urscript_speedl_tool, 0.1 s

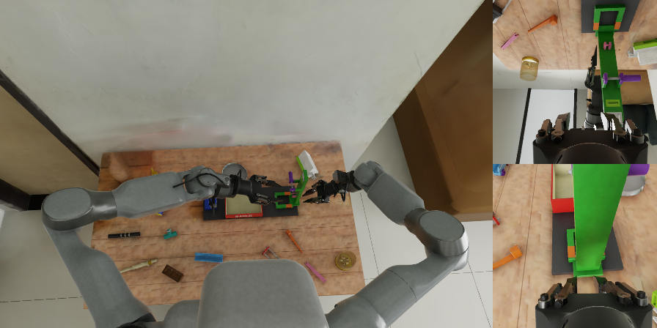R 245 1226 447, -59 81 0, 0 0 100, 28. L 116 1003 386, 87 50 5, -6 0 100, 50. Camera 1272, 0 90 44, 100 0 0

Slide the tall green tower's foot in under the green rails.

speedl(in_tool([0.008, 0.016, 0.009, 0.01, -0.01, -0.03]), a=5) # right
rq_move(177) # right
speedl(in_tool([0.002, -0.012, -0.015, 0.00, 0.00, 0.00]), a=5) # left
rq_move(111) # left
